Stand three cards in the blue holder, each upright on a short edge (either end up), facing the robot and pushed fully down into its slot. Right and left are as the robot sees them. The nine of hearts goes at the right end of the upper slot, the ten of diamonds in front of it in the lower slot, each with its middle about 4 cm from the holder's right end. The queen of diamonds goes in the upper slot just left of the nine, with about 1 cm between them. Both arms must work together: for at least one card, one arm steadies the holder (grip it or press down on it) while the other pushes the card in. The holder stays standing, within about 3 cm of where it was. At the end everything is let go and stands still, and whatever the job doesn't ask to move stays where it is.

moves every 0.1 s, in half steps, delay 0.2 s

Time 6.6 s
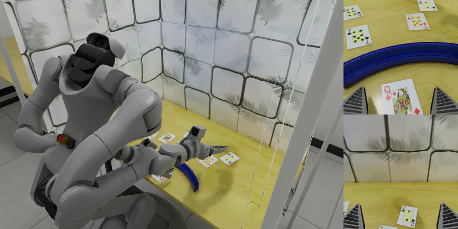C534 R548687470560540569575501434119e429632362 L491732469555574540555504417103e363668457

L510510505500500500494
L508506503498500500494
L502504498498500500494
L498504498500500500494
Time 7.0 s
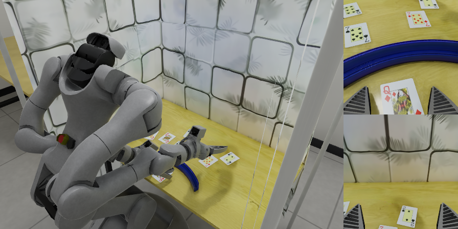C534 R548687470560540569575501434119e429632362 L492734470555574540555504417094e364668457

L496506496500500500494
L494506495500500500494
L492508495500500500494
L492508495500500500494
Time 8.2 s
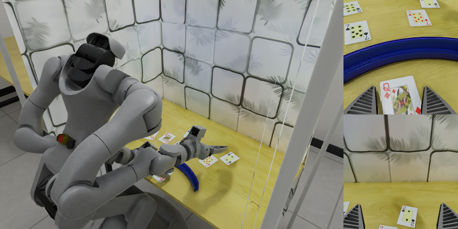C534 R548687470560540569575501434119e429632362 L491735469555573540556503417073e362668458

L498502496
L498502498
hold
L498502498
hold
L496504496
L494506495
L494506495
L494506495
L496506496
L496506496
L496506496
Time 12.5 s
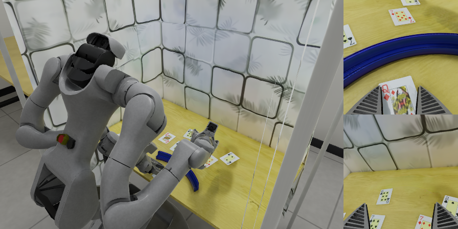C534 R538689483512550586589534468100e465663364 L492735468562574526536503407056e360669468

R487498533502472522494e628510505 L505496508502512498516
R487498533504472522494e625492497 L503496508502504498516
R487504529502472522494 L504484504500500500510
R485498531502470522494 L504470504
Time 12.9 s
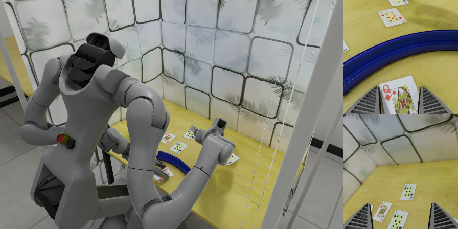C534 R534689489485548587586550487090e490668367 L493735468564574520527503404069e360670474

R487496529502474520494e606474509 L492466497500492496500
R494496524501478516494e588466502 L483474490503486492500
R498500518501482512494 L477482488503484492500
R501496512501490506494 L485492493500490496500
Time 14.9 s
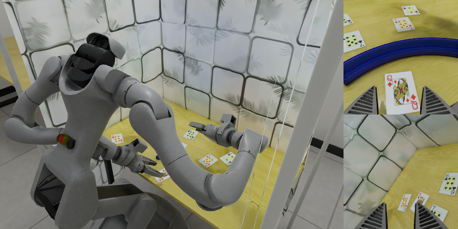C534 R527688500445535576567572516042e525657373 L485727465565569533543503410071e351663468

R500500500500500500495
hold
hold
hold
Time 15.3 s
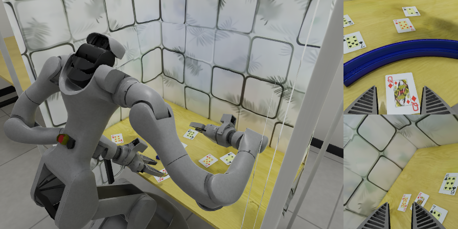C534 R527688500445535576567572515035e525657373 L485727465565569533543503410071e352663467

L512520501500494500500
L524538502500488500500
L524534504500492500500
L517522508
L509516507e505500486
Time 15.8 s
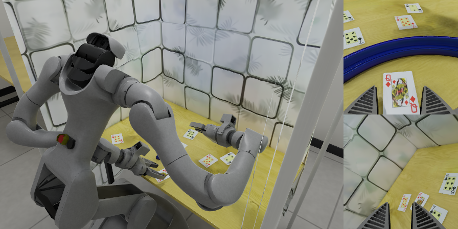C534 R527688500445535576567572515035e525657373 L488733465563569536547503412071e354665465

L508514505e501496484
L500512498
L496508498
L494508499
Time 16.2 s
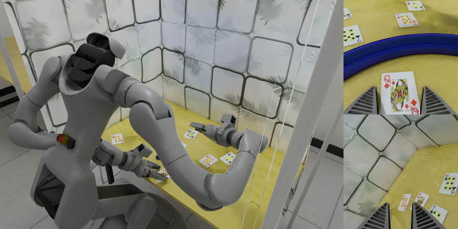C534 R527688500445535576567572515035e525657373 L489735465563569536547503412071e355665463

L494508499
L494508499502500500495
L494508499502500502495
L494508497500502502490
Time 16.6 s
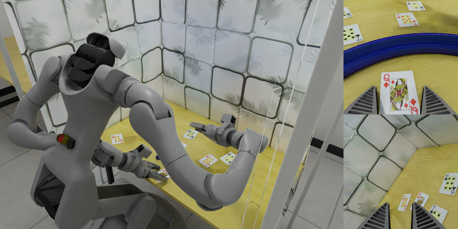C534 R527688500445535576567572515035e525657373 L489735465564568537548503412069e355665463

L496508496500502502490
L494506495500502502490
L497506494500502502490
L497506494500502502490
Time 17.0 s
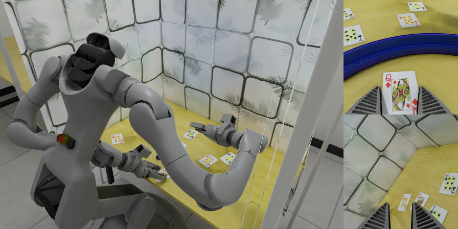C534 R527688500445535576567572515035e525657373 L489735466563568537548503412056e355665463

L497506494500502502490
L497506494498502502495
L497506494498502502495
L500494496500502502495
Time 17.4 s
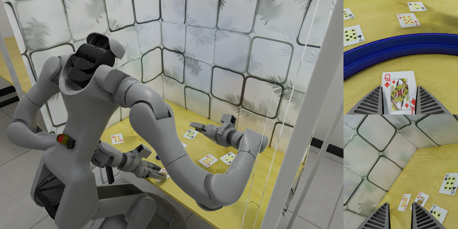C534 R527688500445535576567572515035e525657373 L489735466563568537548503412053e355665463

L502482498500500502505
L506460503500506500500e499496492
L507442507500510500500
L507440507500516500500
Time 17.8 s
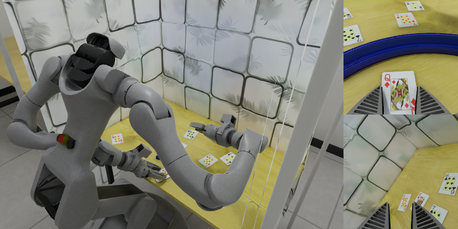C534 R527688500445535576567572515035e525657373 L490732465564568535545503411053e355665464

L511444509500518500500
L507466513502510500500
L503488508
hold
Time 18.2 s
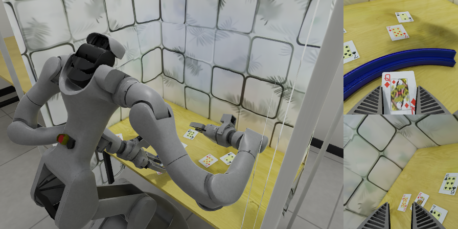C534 R527688500445535576567572515035e525657373 L491722466567569528537502407053e354665465

L500500504
L500500504
L499500506
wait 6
L506500503e502502500
L521500510501500494500e504504500
L542498522499498488500e506504503
L561494531498498482500e510508503
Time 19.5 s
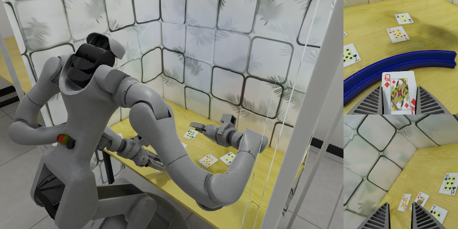C534 R527688500445535576567572515035e525657373 L494722468568567528536502407053e356666466

L578490545496498476500e512510503
L587484560499498470500e514510501
L592474570501500466500e516510501
L587466580503504464500e518512502
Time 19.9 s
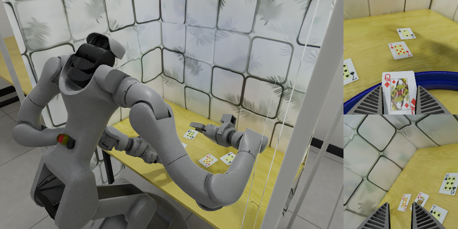C534 R527688500445535576567572515035e525657373 L507721477578557528537496407053e357668467

L579458587507506464500e520512502
L565452588511510465500e520512500
L549448587515512465500e518510500
L529450581517514467500e518510498
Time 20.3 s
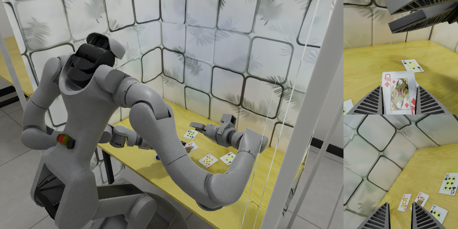C534 R527688500445535576567572515035e525657373 L523714495590534525530493405053e360670468

L510454571521516472500e516510497
L491462557522516476500e516508495
L476472544524518480500e515506493
L465484531523518484500e515506493
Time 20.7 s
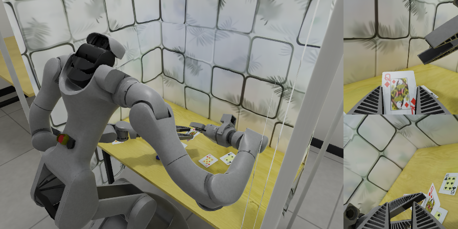C534 R527688500445535576567572515035e525657373 L524705512598511516516504401053e363671468

L458494520523516488500e513506493
L455502510521514492500e511504493
L458508502518512496500e511504493
L464510499514510497500e511504493
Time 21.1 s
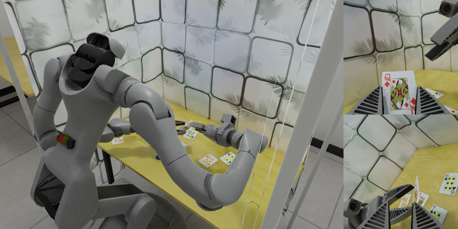C534 R527688500445535576567572515035e525657373 L515705516600503505504520402053e365672467

L472508498510508499500e508504495
L486504497506504499500e506502497
L496500498e504502498
hold
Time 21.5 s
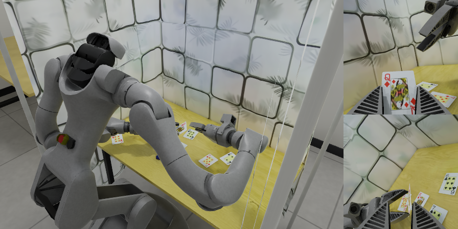C534 R527688500445535576567572515035e525657373 L510707516600502501500526403053e366672466

hold
hold
hold
hold
hold
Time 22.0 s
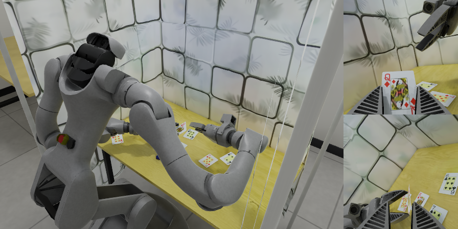C534 R527688500445535576567572515035e525658373 L510707516600502501500526404053e366672466

R491526513
R482552527
R483554531
R478538542502500500495
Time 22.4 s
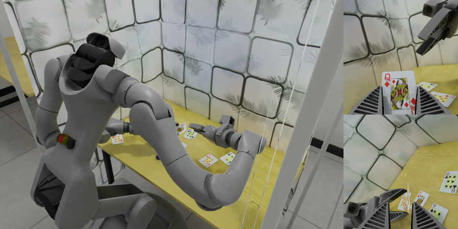C534 R524695502444535575567573515035e524660375 L510707516600502501500526404053e366672466

R469530552502500500495
R473522552502502498490
R482512541502502498490
R485506531502500498490
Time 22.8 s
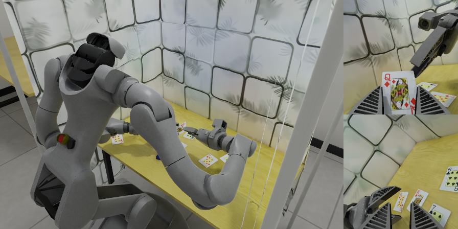C534 R518702511445535576567573515023e522664379 L510707516600502501500526404053e366672466

R492502517500500498490
R497500508500500500491
R498500502500500500494
R498500502500500500495
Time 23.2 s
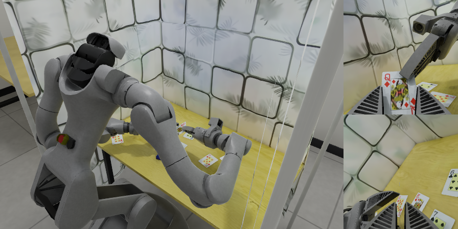C534 R517703514445535576567572515006e521666381 L510707516600502501500526404053e366672466

hold
hold
hold
hold
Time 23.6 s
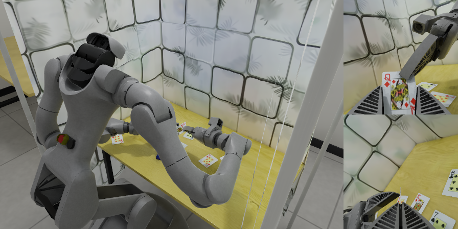C534 R516703514445535576567573515001e521666382 L510707516600502501500526404053e366672466

L500500500500502500518
L500500500500502500518
L500500502500500500511
hold
hold
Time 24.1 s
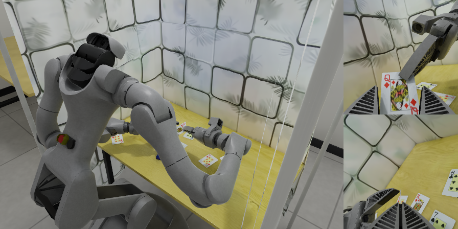C534 R516703514445535576567573515001e521666382 L510707516600502500499526404069e366672466

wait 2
L470500497
L440502493
L445504487
R505498470503492486500 L468508479495496514495
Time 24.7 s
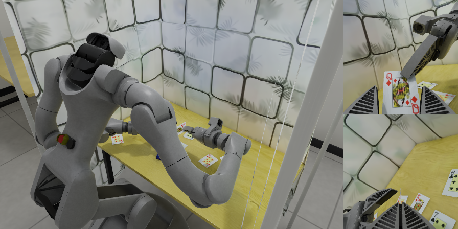C534 R516703514445535576567573515001e521665380 L503707516600502501500526404069e363670463

R509498443506486472500 L480512472488492525495
R512498429509484467500 L485518467485488531490
R504500426509484467500 L489520461485488531490
R502500426507484468500 L491520461485488531490
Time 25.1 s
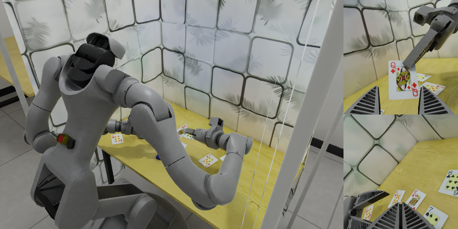C534 R519702505445541573576560524001e522661374 L499709511599516504501521402060e358664455

R501502424507484468500 L491520463485488531490
R501502424507482468500 L489518465485486529490
R495504423507482470500 L487520467485486529490
R497502423507484468500 L487520467485486531490
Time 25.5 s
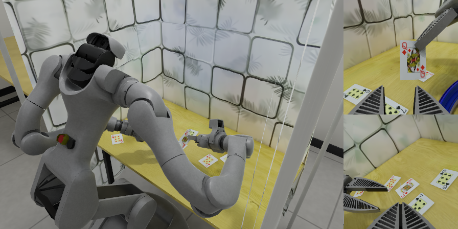C534 R521701491449550570586538536001e519652361 L498713503592537509505513401043e358657443

R496502425507484470500 L489518469485486531490
R490502453503490484500 L491510485490492517490e502500498
R493500461503490486500 L491518493493494511490e495506512
R502498456506488480500e481466468 L495530488495496512490
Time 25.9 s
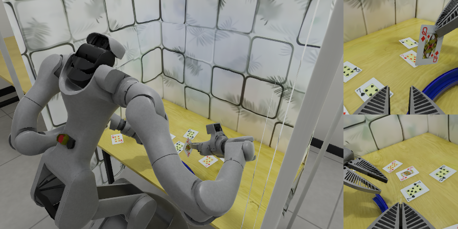C534 R522701479453557568587519545001e513646352 L496716497583555512511505401027e361654436

R500498456506490482500e479462466 L497528490495494512490
R495502469501494490500 L497518494497496508491
R494508479501496494500 L498508500500498502493e495504510
R495512484503496494500 L500504502500500500494e491504513
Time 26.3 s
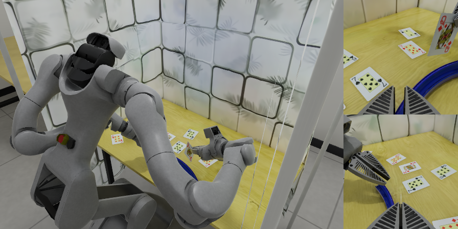C534 R523701471456560566586508551001e509641347 L495721494579561512513503401011e361655437

R495512484503496494500e495478486 L500502498500500500495
R497512484e499474486
R497510486500498496500
R499506490
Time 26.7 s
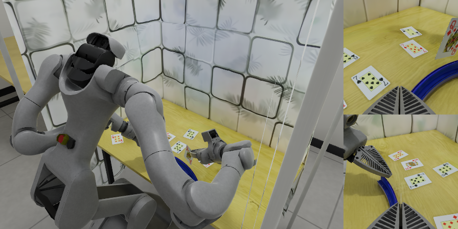C534 R522704468456561566585504553001e507639345 L495721495579560513514503401000e361656438

R499506492500498496500
R501506492e503482492
R501504492502498496500e503480492 Le495504510
R499504494 Le495504510
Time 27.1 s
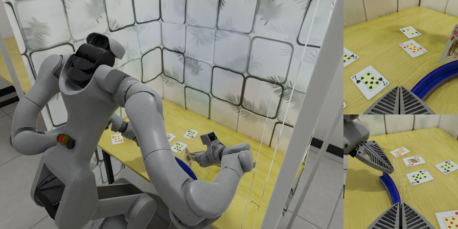C534 R522705467457562566584501553001e507637344 L495721494579560513514503401000e360656438

hold
hold
hold
hold
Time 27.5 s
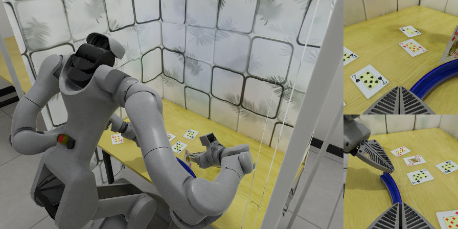C534 R521706466457562566584501554001e507635343 L495721494579561513514503401000e360656439

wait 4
R504504498 L494510497
R506508497 L490518495
R504506496 L489520493
R498504500 L493514493
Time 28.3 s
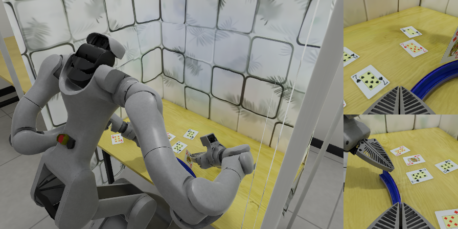C534 R523707466458562566584500554001e507635343 L494723494579560513514503401000e359655439

R496506500e510490501 L492510495
R496506500e512488499 L492510497
R494508497 L492510497
R496506500 L496506498
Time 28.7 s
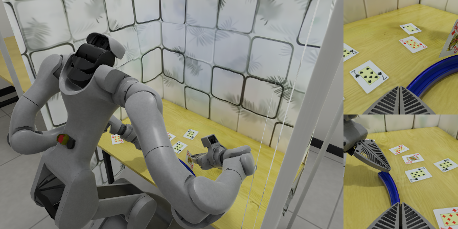C534 R523708465458562566584500554001e508634343 L493725494579560513514503401000e358654439

R496506502 L498504498
R496506502 L498504498
R498506500 L498504498
R498506502 L498502498
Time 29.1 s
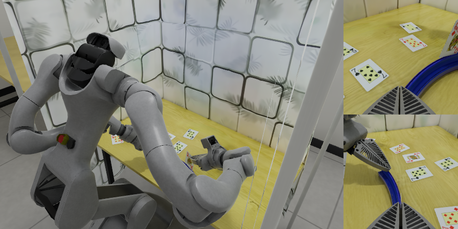C534 R523709465458562566584500554001e508634343 L493725494579560513514503401000e358654439

R498508502 L498502498
R498504502 L498502498
hold
hold
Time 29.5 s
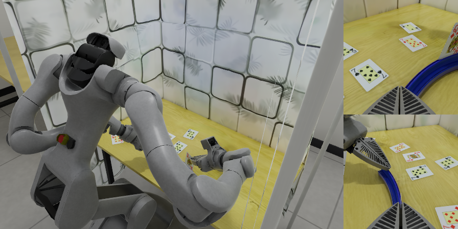C534 R523710465458562566584500554001e509634344 L493725494579560513514503401000e357654439

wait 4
R496504504494500497500 L498502500
R495506508489500493500 L498504500
R495508508485500491500
R494510505487500491500
R496506502490500495500
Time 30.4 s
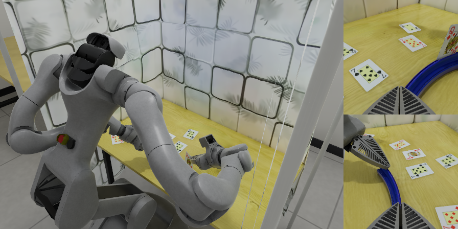C534 R522711467461569561584500554001e511633344 L493725493579560513514503401000e357654439

R498506502492500497500
R498508504490500495500
R500508500494500495500
R505508494
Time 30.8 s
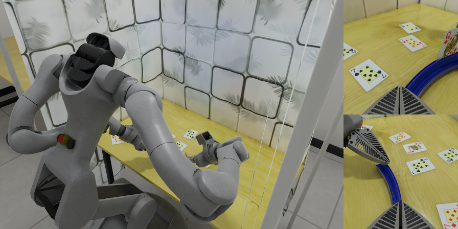C534 R521712468463573558584500554001e513631345 L493725493579560513514503401000e357654439

R505506492
R505506492
R505506492
R505506494
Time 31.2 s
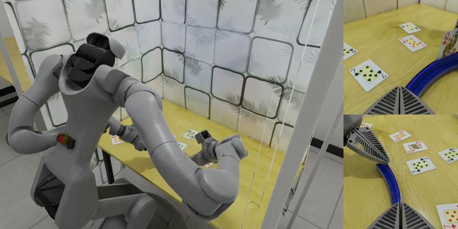C534 R521712468463573558584500555001e514631345 L493725493579560513514503401000e357654439

R505506494
R505506494
R505506494
R505506492
R505506492
R505506494
R505506494
R505506494
R505506494
R505504494498500500508
R505502494498500500508
R509476487498502500507 L498490500
R510456481 L498480500
R502468482 L500480500
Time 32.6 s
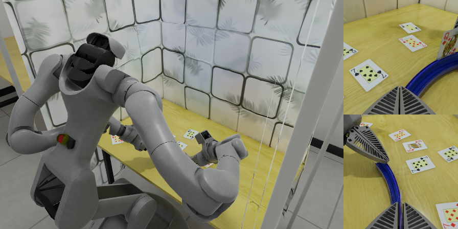C534 R523710468464574557584499554007e514631345 L492725493579560513514503401000e357654439

R503470490497502506505 L502468500500500500535
R506458497497504510505 L502454500500500500535
R505470506499506512506 L502458504500500500540
R503488512499506512500 L502474504500500500539
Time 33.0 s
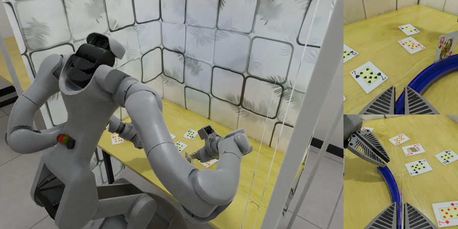C534 R524702466462573557585502553012e513630344 L492719493578561513514503401030e357653438

R503496510497506510500 L502480504500500498527
R503496508497504508500 L504480504500500498511
R501496508499504508500 L502482502
R501496508499504508500 L502484502
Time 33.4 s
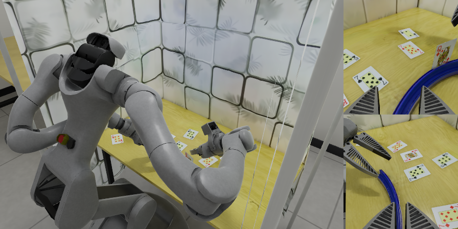C534 R524700469459570558586509550015e516631346 L492716493578561512513503401068e357653438

R503496508499506508500 L502482502
R503498506499504506500 L502486502
Re510490503 L502490502
Re508488501 L502494502
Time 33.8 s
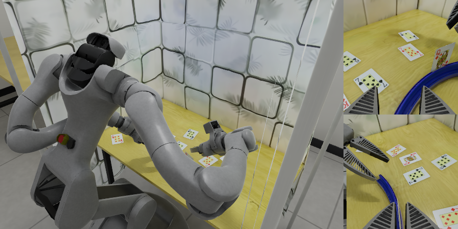C534 R524699470457568560587513548015e517631347 L492714493578561512513503401068e357653438

L502494502
L502494502
L502494502
L502496502
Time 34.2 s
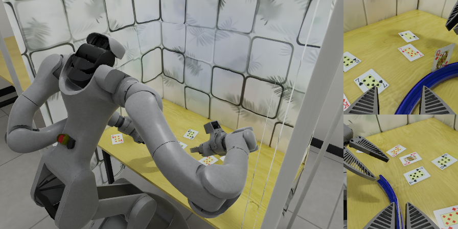C534 R524699470457568559587513548015e518630347 L492713493578561512513503401068e357653438

hold
hold
L502498504e502500500
L507496511500494498500e502502500
L512490525502490496500e502504502
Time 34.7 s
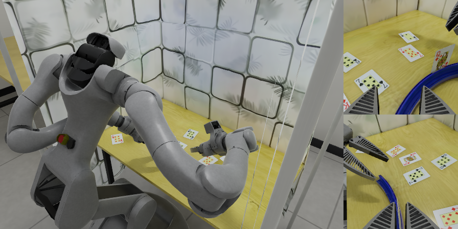C534 R524699470457568559587513548015e518630347 L492713493579561512513503401068e358653438

L515488531503486492500e504506504
L518486542503482490500e503508506
L518484548501480490500e507512509
L519482556501478490500e509516511
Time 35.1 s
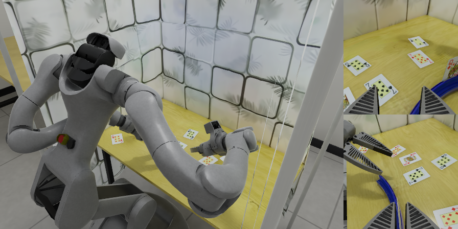C534 R524699470457568559587513548015e518630347 L495711501579557522524504403068e358654439

L515486562501474492500e511516513
L508488565501470492500e509516513
L500492564499468492500e507514513
L495498562497468494500e509516515
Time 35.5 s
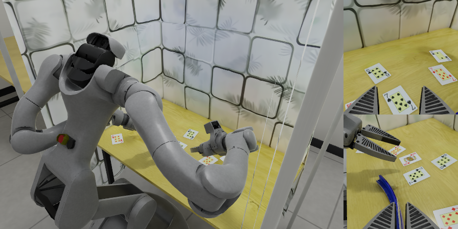C534 R524699470457568559587513548015e518630347 L498707514577551538543503410068e360657441

L487504561496468496500e511518515
L479508558496466498500e511516515
L474516550494466499500e511516517
L468524541492468501500e511516517
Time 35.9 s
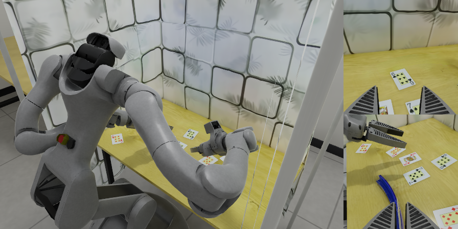C534 R524699470457568559587513548015e518630347 L494707529565550557567498426068e362661444

L463528535492470503500e511516517
L460530527492470505500e511516517
L456534518489472507500e511516517
L457536510489476509500e511514515
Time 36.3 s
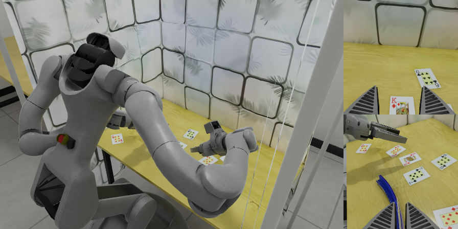C534 R524699470457568559587513548015e518630347 L485713535549556567582496443068e364664447

L457534504491478509500e511514515
L458532500491480509500e509512513
L460530497491482509500e509512513
L464526493491486509500e509510511
